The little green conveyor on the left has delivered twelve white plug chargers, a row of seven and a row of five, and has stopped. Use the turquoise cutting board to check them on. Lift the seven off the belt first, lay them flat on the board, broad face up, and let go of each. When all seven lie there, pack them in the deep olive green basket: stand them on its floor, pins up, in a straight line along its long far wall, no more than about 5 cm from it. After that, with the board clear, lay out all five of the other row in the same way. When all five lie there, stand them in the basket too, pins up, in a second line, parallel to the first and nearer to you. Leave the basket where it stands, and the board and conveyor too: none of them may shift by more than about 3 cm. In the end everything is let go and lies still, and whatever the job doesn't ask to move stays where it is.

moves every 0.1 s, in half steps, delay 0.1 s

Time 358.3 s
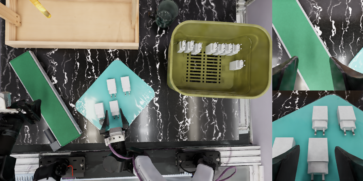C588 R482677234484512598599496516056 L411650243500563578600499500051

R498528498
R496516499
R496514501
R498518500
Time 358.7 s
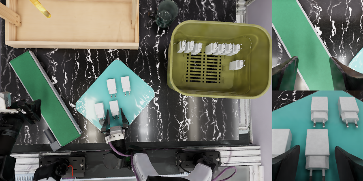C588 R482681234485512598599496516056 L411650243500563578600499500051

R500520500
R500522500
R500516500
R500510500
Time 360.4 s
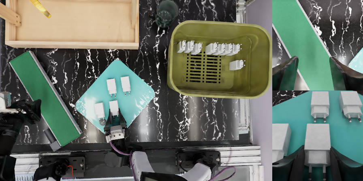C588 R482684233485510598599497515036 L411649243500563578600499500051

R502502502500500498492
R502502500500500498492
R502470500
R502440502499500496490
R513402505497498488490
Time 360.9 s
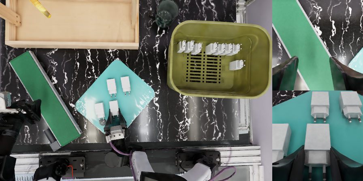C588 R482684233485511598599495515036 L411649243500563578600499500051

R525368511496496482490
R544354525494492473490
R561366536491488459490
R583390553486486446490
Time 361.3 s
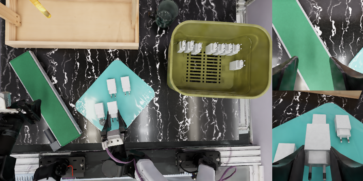C588 R484660235483512598598491518036 L411649243500563578600499500051

R595408557481482434490
R602420555477478431490
R602420553473474432490
R601420551470472437490
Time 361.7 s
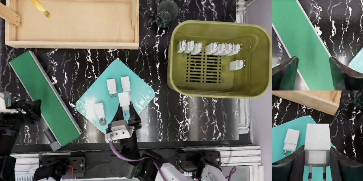C588 R498644246484523596592468523036 L411649243500563578600499500051

R605422550469470441490
R598440538468472448490
R590456527469472454490
R578466518471472459490
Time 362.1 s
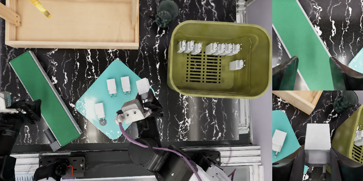C588 R513632256484538591580451535036 L411649243500563578600499500051

R557478506477476470490
R559474509480478476490
R566466512481480478490
R578456522481480478490
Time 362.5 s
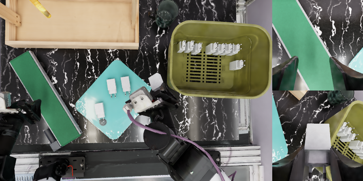C588 R522632259484552584567443548036 L411649243500563578600499500051

R563454517487484487490
R562466513484482485490
R566480510480480484490
R580480517480480482490
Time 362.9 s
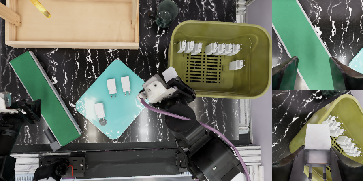C588 R533628264486561578559442556036 L411649243500563578600499500051

R565482516485486487490
R558498514480482484490
R557514516476480483490
R573518523473480481490
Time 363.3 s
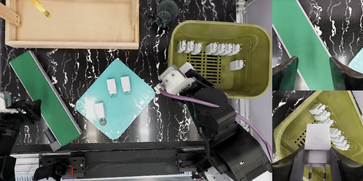C588 R544626268488568572551442563036 L411649243500563578600499500051

R564512519479486486490
R558516514479484488490
R554520513477480489490
R568526520475480487490
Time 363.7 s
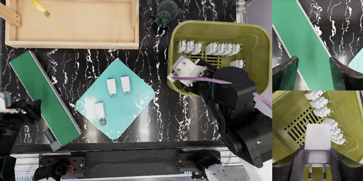C588 R555630271492577564543445572036 L411649243500563578600499500051

R561522515479486490490
R556526512479484490490
R554528511477480491490
R565530516475480489490
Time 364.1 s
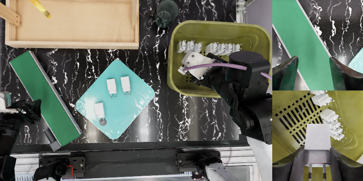C588 R566635275496584554535450580036 L411649243500563578600499500051

R558526514480484492490
R555532508478484493490
R553534507478480493490
R564538512475480491490
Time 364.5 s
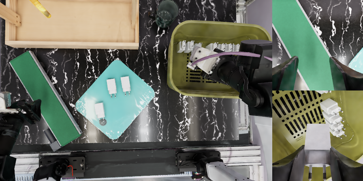C588 R576641278499590544527457586036 L411649243500563578600499500051

R555532508480484494490
R552538505478484495490
R552538505476482493490
R561544509474482492490
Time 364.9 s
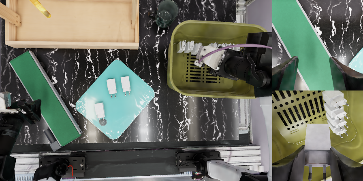C588 R585648280502594535518466592036 L411649243500563578600499500051

R552540505478486495490
R554546496476486493490
R556544496475486491490
R564550502475486489490
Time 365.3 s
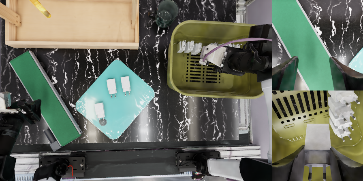C588 R593656282505597524511475596036 L411649243500563578600499500051

R557542498477490491490
R554548492476490493490
R545542492478490493490
R544542494480492494490
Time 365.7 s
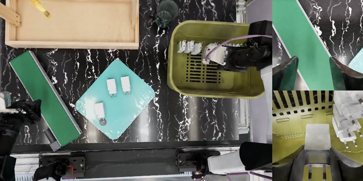C588 R601665284508599515504485599036 L411649243500563578600499500051

R539540489480494494490
R528536488483496498490
R516526490488498501490
R510522490488500503490
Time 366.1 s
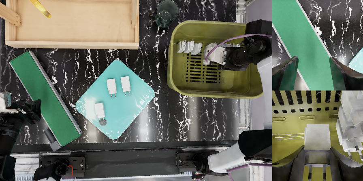C588 R605672285511599508501492600036 L411649243500563578600499500051

R508518488490502502490
R508518488490502502490
R507514484490502502490
R505514487491502504490
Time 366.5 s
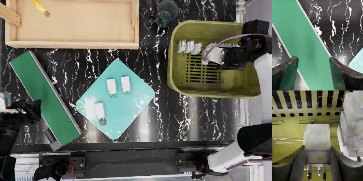C588 R606675285511599505500495600036 L411649243500563578600499500051

R505516487491504504490
R505512487493504504490
R505508485493504504490
R505502485495504503490
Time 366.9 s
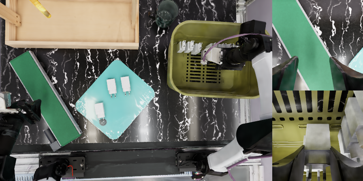C588 R606677285511599504500496600036 L411649243500563578600499500051

R505500485495504503490
R505500485495504503490
R505500485495504503490
R505500485495504503490
R503500487495502503490
R500500492
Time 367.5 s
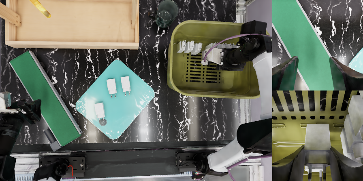C588 R607677283511599502501498600036 L411649243500563578600499500051

hold
R496500501
R496500501
R497500503
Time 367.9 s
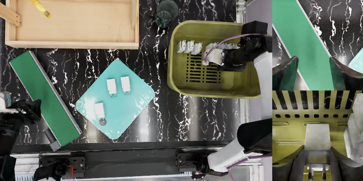C588 R607677283510599501501499600036 L411649243500563578600499500051

R497500503
hold
hold
hold
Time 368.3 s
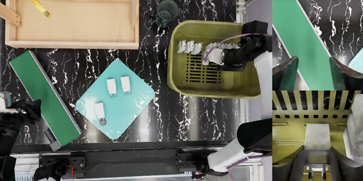C588 R607677283510600501501499600036 L411649243500563578600499500051

hold
R498504500
R498508500
R498508500500500500517
R500506500500500500517
R498506500500500500514
R498506500
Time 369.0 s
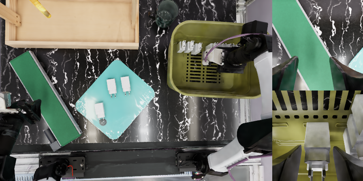C588 R607677283510600501501499600052 L411649243500563578600499500051

R498506500
R498506500
R500506500
R498488500506500499500
R498470500510500498500
R500426500520500496500
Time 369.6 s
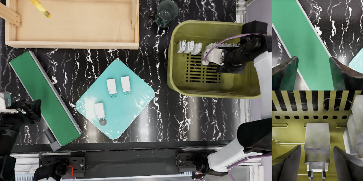C588 R607678283510600500501500600052 L411649243500563578600499500051

R500376502532500495500
R479338507546504494500
R479358507542504495500
R458368503542508495500
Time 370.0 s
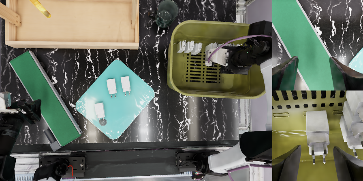C588 R606663283512598514502486599052 L411649243500563578600499500051

R429388501545512498505
R402390499549516499505
R397390498553518501500
R408390502556520502500
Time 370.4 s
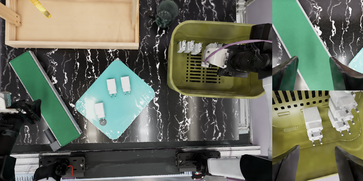C588 R592651282511595529504471595056 L411649243500563578600499500051

R422408501552524503500
R451434503539522502500
R449440503538522504500
R443440500540522505500
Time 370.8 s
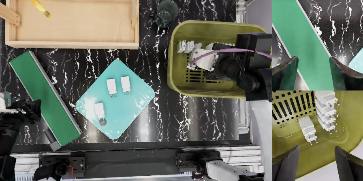C588 R580643282512590543510456589056 L411649243500563578600499500051

R431434493544522507500
R439432495542518505500
R440432497545520509500
R442436496545522510500
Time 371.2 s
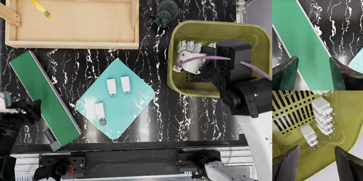C588 R568639280512584553514446583056 L411649243500563578600499500051

R432442490546522512500
R443442494541518511500
R439442495544520515500
R441442494547522516500
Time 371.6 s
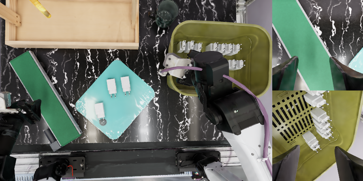C588 R557637277511578562519438576056 L411649243500563578600499500051

R432446488547524518500
R441446491543518517500
R441448491544520521500
R443450490544522525500
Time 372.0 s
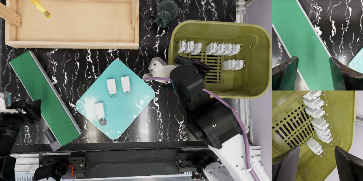C588 R545636274510571570525430567056 L411649243500563578600499500051

R433454484547524527500
R442454488542520525500
R440458487543520527500
R444462488542522532500
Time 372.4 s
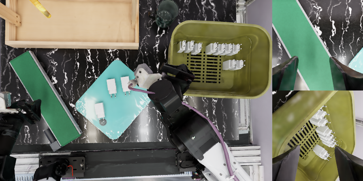C588 R534636271508564577532425558056 L411649243500563578600499500051

R433468482544522533500
R444466486539520530500
R442474486538520533500
R444482488536522535500
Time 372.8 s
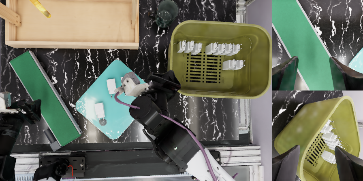C588 R523636266505555583542423548056 L411649243500563578600499500051

R435496482537522537500
R444498486532518532500
R439502485530518534500
R442502486531520536500
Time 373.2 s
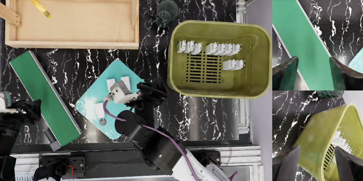C588 R514639262502548588551424540056 L411649243500563578600499500051

R434508480532520542500
R447504483528518535500
R446508479527516537500
R447506481527518541500
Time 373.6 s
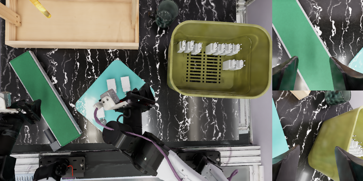C588 R505644258500541591561428533056 L411649243500563578600499500051

R437514473528518545500
R448510477523516538500
R447512475523514540500
R450510476522516544500
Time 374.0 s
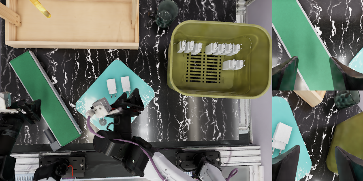C588 R495650253497535593570434527056 L411649243500563578600499500051

R442518470523516548500
R454512475519514541500
R453516472519512541500
R455514471518514543500
